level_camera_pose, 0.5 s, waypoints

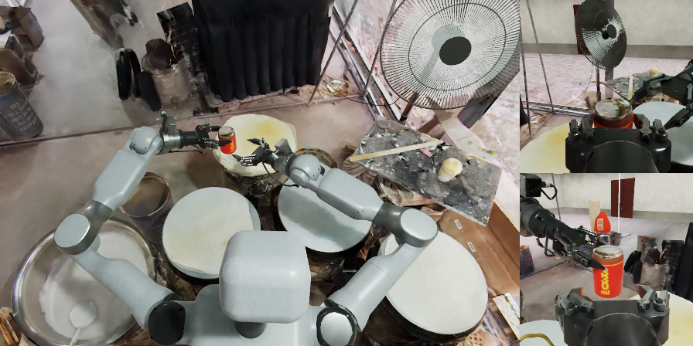R -81 939 740, -74 34 58, 62 0 79, 88. L -130 919 783, 86 34 37, 39 0 -92, 64. Camera 2014, -1 83 55, 100 1 0
R480735435426534558562500579088 L467730446586534537539500408064

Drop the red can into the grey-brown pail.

R482735434426535558562501579088 L445756472570537561570480432024
